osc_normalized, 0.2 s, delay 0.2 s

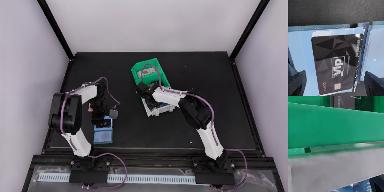R 355 -47 31, 42 -26 -87, 29 -87 40, 72. L 224 277 34, -27 0 -96, -96 -7 27, 68. Camera -170 11 970, 51 3 -86, 2 -100 -2

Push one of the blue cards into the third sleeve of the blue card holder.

[-0.019, -0.025, 0.002, 0.130, 0.110, 0.008, -0.70, -0.025, 0.000, 0.002, 0.000, 0.000, 0.000, -0.57]
